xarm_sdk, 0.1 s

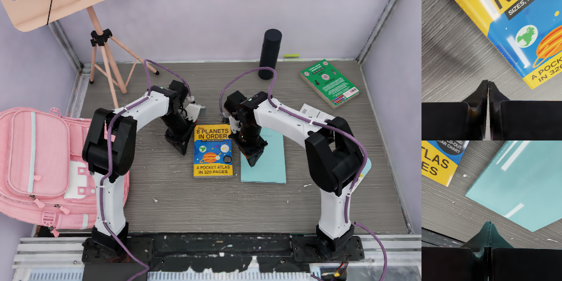R 256 -96 76, -4 7 -100, 54 -84 -8, 0. L 321 122 38, -7 -31 -95, -53 -79 30, 0. Camera -170 11 967, 49 2 -87, 0 -100 -2
right.set_servo_cartesian([255.9, -95.6, 75.6, -175.5, 0.0, 32.8])
right.set_gripper_position(0)
left.set_servo_cartesian([320.6, 122.3, 37.5, 162.5, -6.2, -31.8])
left.set_gripper_position(0)

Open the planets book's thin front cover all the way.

right.set_servo_cartesian([283.2, -77.0, 73.8, -173.9, -1.3, 17.2])
left.set_servo_cartesian([322.2, 117.9, 55.2, 158.3, -5.3, -17.4])
